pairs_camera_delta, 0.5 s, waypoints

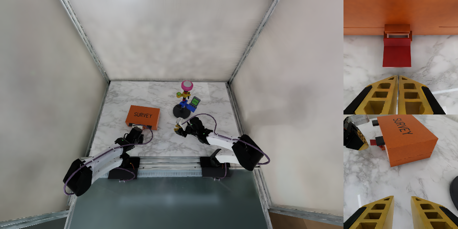R 29 94 945, -80 -7 60, 42 -78 46, 21. L -238 159 993, 7 -9 99, 99 13 -6, 0. Camera 969, 2 -50 -87

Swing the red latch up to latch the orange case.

R: position x=+0 y=+0 z=+0 rotation rx=-0.1 ry=-0.1 rz=-0.2 grip=+1 | L: position x=+3 y=-20 z=+5 rotation rx=-0.3 ry=-0.3 rz=+0.5
